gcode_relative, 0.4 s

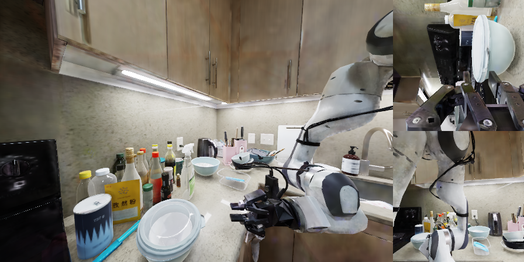R 403 234 120, 47 88 1, 0 1 -100, 32. Camera 176 480 391, 89 -46 -7, -46 -89 0

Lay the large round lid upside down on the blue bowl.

G91 G1 X0.4 Y-0.1 Z0.1 A0.0 B0.0 C0.0 S32.1
